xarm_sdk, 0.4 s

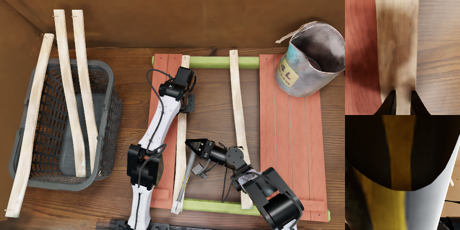R 322 82 119, 38 92 -6, 2 5 100, 36. L 473 113 66, 11 -1 -99, -3 -100 0, 13. Camera 156 7 1128, 26 13 -96, 4 -99 -13
right.set_servo_cartesian([322.4, 81.8, 118.8, 93.4, -0.1, 157.8])
right.set_gripper_position(301)
left.set_servo_cartesian([472.7, 113.3, 65.9, 179.9, -6.3, -1.9])
left.set_gripper_position(107)

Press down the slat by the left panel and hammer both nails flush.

right.set_servo_cartesian([321.2, 83.2, 121.1, 92.9, -5.9, 157.9])
right.set_gripper_position(0)
left.set_servo_cartesian([469.0, 116.5, 54.9, 180.4, -4.8, -2.0])
left.set_gripper_position(101)
